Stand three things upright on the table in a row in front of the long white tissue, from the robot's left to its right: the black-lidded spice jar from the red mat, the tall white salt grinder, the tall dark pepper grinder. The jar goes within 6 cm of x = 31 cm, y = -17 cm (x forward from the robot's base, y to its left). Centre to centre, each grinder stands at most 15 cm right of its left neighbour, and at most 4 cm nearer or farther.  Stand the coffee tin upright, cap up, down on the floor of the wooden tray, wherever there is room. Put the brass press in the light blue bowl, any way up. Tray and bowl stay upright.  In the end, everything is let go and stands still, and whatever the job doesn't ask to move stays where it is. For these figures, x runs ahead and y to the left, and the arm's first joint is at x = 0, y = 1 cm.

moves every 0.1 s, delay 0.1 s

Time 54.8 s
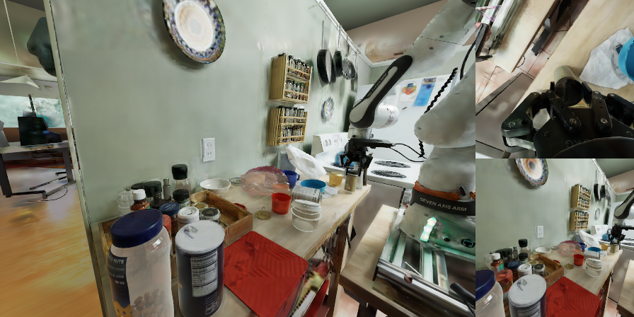C512 R643560451499600499403500524051e658417365

R502503507502499500529
R501501507502499500529
R501501506502499500529
R500502505502498500522
R501503503501499500513
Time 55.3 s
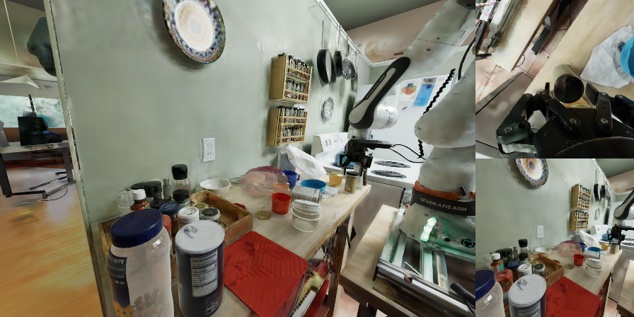C512 R643561452499600499403499524072e658417367

R501503501
R502503500
R501502500
hold
hold
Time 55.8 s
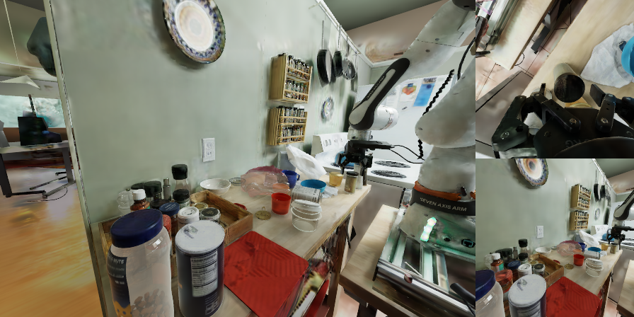C512 R643561453499600500403499523081e658417368

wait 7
R500493500
R500486500
R499468498
R498451495
R489448488499497501500
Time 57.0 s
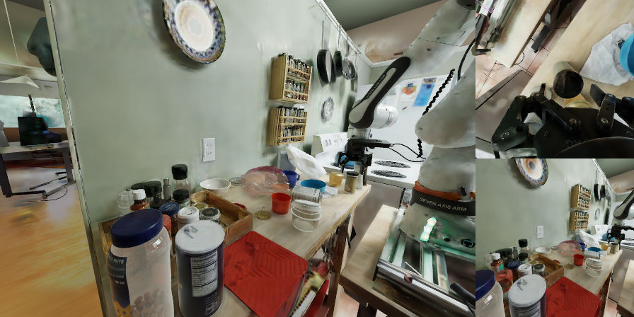C512 R643558454500600500402500522081e659417365

R480452480500495501500
R467472469500485504495
R456490460500477507495
R451505455499468510493
R449513452498464513500
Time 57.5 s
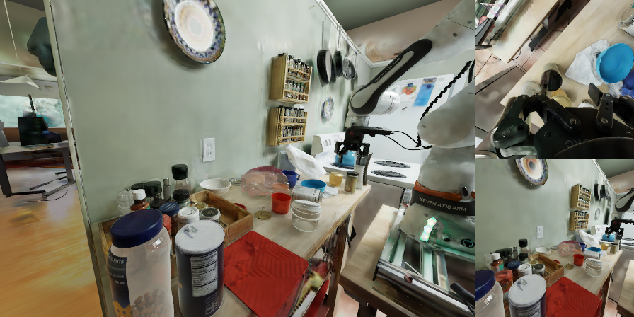C512 R634546449497600501400497506075e666420351

R451514455498462515495
R452513460498461516500
R453513463499460517495
R453513464499460517500
R452513463499460517494
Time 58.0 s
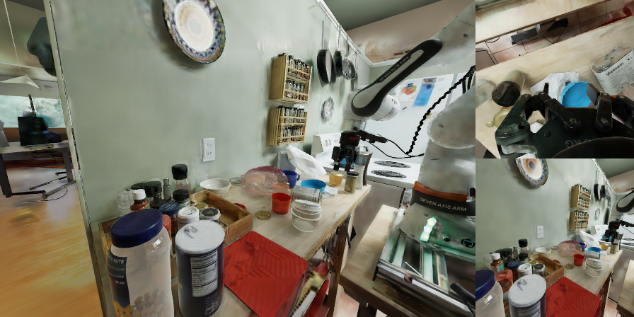C512 R617552435484598493411482458068e675422353

R450514462499460516500
R450515462499463515495
R451516463498467513500
R462515471499476509500
R471513478499483506500
